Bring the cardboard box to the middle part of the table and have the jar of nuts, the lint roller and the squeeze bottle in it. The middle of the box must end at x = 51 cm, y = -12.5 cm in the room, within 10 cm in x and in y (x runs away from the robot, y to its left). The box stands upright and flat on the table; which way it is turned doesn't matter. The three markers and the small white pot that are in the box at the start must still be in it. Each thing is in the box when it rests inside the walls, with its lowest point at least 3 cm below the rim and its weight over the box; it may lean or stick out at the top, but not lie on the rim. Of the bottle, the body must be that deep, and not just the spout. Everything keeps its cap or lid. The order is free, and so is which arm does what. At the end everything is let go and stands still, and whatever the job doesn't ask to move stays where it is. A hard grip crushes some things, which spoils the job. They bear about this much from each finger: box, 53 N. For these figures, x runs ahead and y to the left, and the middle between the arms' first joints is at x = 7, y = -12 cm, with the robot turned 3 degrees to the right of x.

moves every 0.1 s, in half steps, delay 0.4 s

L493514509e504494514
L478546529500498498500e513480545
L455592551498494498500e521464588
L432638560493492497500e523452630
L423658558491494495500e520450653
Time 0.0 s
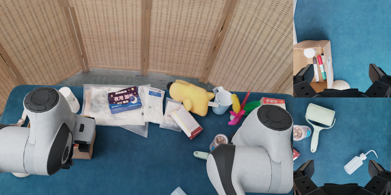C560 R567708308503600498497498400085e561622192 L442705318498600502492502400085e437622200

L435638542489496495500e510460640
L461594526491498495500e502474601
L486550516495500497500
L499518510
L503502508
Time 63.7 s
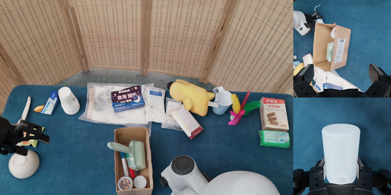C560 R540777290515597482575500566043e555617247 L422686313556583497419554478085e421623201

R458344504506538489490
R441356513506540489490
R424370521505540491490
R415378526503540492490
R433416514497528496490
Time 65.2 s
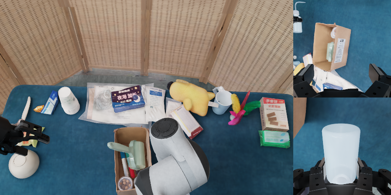C560 R529731300522596482594484531043e560615214 L422686313556583497419554478085e421623201

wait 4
R478500517502502500490
R452498533502506498490
R428498547501510496490
R433500542501508496490
R428504547501508496490
R426504549501510494490
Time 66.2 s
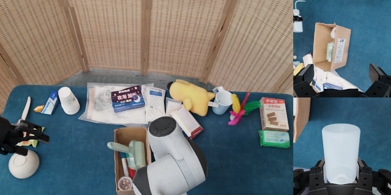C560 R527730299521596480594485530043e559615215 L422686313556583497419554478085e421623201

R421502556501510492490
R436502548501508492490
R435502552501508492490
R433502554501508492490
R426500559503510492490
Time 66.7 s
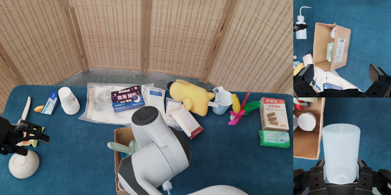C560 R513729307520596480596485524043e555614228 L422686313556583497419554478085e421623201

R438500549503506492490
R435500552503508492490
R431500554503508492490
R422498560503510492490
R435500552503506492490
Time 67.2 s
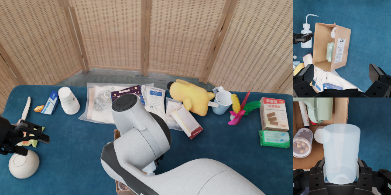C560 R502729314520596479597483518043e552616240 L422686313556583497419554478085e421623201

R446528546503506492490
R457556541503506492490
R470556531501504494490
R487568520
R502576514
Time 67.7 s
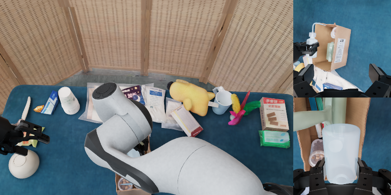C560 R490729322521595479597481513043e547620252 L422686313556583497419554478085e421623201

R512574512508500499490
R520572511508498501490
R525568508510498501490
R527564506510498501490
R521548505510498501490
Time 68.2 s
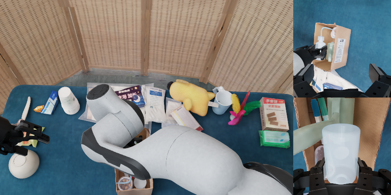C560 R486740324524594475597478510043e544624262 L422686313556583497419554478085e421623201

R515534506508498501490
R509520507508498501514
R505510509508498501510
R503508510508496501510
R503508510508496501500
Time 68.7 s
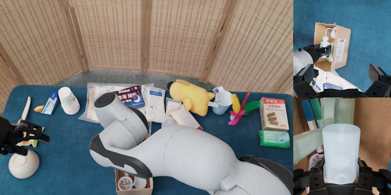C560 R490751324524594475597478510043e543626265 L422686313556583497419554478085e421623201

R503508510508496501500
R503508510508498503500
R501508506508498503500
R501504504507500503500
hold
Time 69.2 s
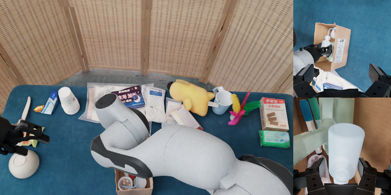C560 R491752324524594475597477510053e543627266 L422686313556583497419554478085e421623201

R496496501
R494494501
R485450508507500509508
R474406516514502516508
R473364512517502522514
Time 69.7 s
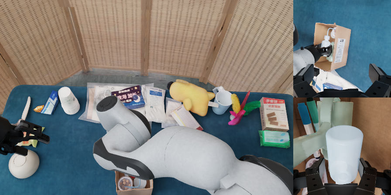C560 R492753325525594478597477510053e544626265 L422686313556583497419554478085e421623201

R482338501517502522508
R494330485518500524513
R504332473515500522508
R511338464513498522516
R514344460513498522510
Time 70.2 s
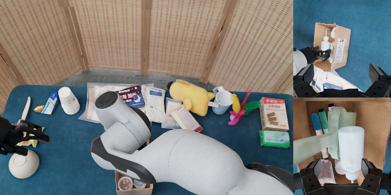C560 R487742329517598486598484507067e546623259 L422686313556583497419554478085e421623201

R517392463506496515508
R521438467499496508500
R522480471492496501500
R519502475488496500500
R515508480488496500500
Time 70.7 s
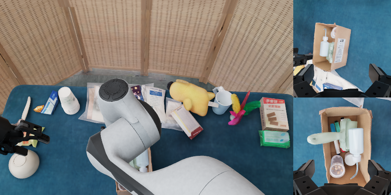C560 R483712329502600502600498503084e552615238 L422686313556583497419554478085e421623201

R512504482488494500500
R508500487490496499500
R505496491494496501500
R499494496
R498492498
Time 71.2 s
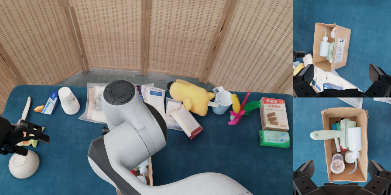C560 R485707326500600503600500503085e554614230 L422686313556583497419554478085e421623201

R498492500
R498494502
R496496503
hold
hold
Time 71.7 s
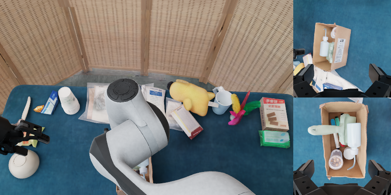C560 R486708325499600500600501505085e554614230 L422686313556583497419554478085e421623201

hold
hold
hold
hold
hold
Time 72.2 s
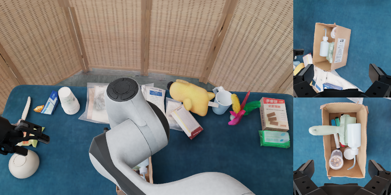C560 R486707325499600500600501506085e554614230 L422686313556583497419554478085e421623201

hold
hold
hold
hold
hold
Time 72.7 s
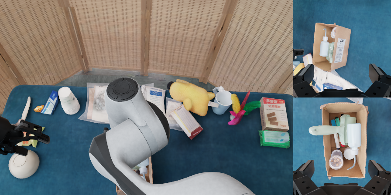C560 R486707325499600500600501506085e554614230 L422686313556583497419554478085e421623201

hold
hold
hold
hold
hold
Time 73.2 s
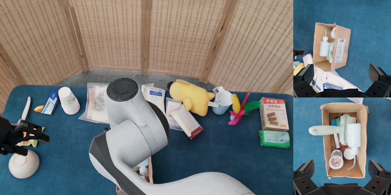C560 R486707325499600500600501506085e554614230 L422686313556583497419554478085e421623201

done
